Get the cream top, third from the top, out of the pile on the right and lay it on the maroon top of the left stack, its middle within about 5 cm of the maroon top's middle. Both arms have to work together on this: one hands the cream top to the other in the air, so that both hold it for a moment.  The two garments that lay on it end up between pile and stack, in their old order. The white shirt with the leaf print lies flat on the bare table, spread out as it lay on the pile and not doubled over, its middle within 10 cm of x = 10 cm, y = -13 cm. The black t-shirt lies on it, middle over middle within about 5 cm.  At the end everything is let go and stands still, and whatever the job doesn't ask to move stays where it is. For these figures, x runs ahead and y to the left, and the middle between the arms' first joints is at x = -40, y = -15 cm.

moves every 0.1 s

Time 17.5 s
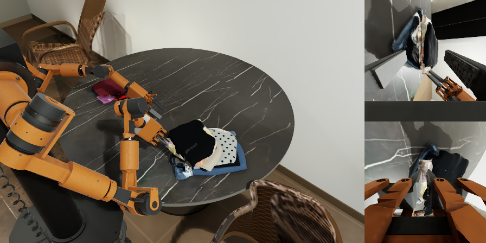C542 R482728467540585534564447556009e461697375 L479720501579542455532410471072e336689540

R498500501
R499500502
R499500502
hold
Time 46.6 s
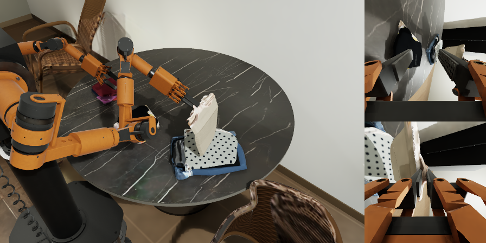C542 R513679469581549468542413473009e454677430 L420713549580551467547414482054e277683569

R493499512500494500492 L504493503498498501507
R493499512500494500492 L504494503498498501500
R493499512500495500492 L504494503498497501500
R493498512500495500492e490503503 L503493503498497501500
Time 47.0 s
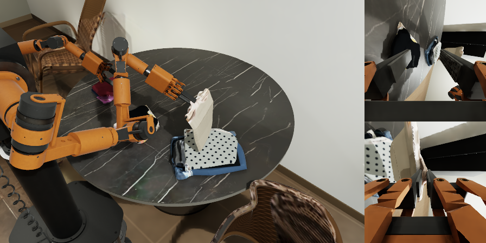C542 R510678474583549474543413476009e452678431 L421710550580551468549414486057e279683569

R493498511500495500492e490504502 L503494502498497501500
R493500511501495500492 L504494502498497501508
R493500512500495500492 L504493503498497501508e503497504
R493499513500495500492 L503493503498497501506e502496505
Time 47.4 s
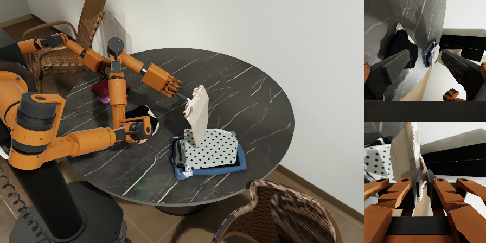C542 R507678479585549481546413479009e449679432 L423707552581551471551415493063e281683570

R493499513500494500492 L503494503498497501500
R493500512500494500492 L504494503498497501500
R492500512500495500492 L504493503498497501500
R493500511500496500492 L503494502498497501500
